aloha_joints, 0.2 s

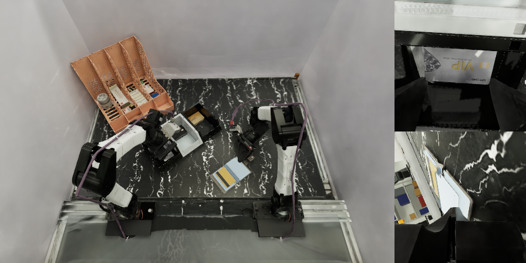R joints 6 130 77 -75 -49 -48, 229 -168 22, -48 70 -53, 34 -41 -85, 0. L joints -20 88 52 -39 7 29, 265 206 48, 22 -20 -96, -75 -67 -3, 85. Camera -182 10 962, 51 1 -86, 0 -100 -2
[-0.342, 1.540, 0.915, -0.673, 0.114, 0.503, 0.92, 0.106, 2.262, 1.352, -1.312, -0.854, -0.836, 0.00]

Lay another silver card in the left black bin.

[-0.336, 1.568, 0.913, -0.672, 0.149, 0.526, 0.87, 0.106, 2.262, 1.352, -1.312, -0.854, -0.836, 0.00]
